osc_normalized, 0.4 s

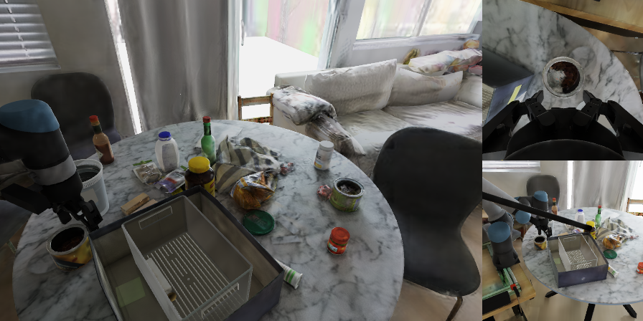R 276 32 67, 1 0 -100, -21 98 0, 85. Camera 138 -516 557, 68 47 -57, 58 -82 2

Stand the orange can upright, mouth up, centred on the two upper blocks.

[-0.060, -0.015, -0.045, 0.000, 0.000, 0.000, -1.00]
